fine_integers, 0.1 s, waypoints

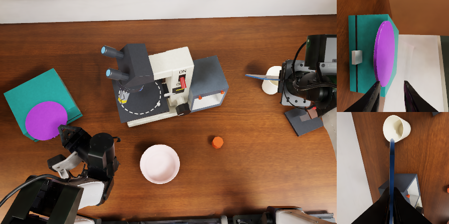R 348 -267 262, 54 -3 -84, -84 9 -54, 4. L 281 322 117, 64 74 -20, 14 14 98, 31. Camera 24 44 888, 37 -3 -93, -4 -100 1
34794,-26738,26222,-18040,19881,-5593,415,28056,32174,11667,7627,20040,16436,3093

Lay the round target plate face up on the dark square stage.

34801,-26779,26177,-18078,19887,-5606,0,26629,32413,10224,7561,20170,16463,2994
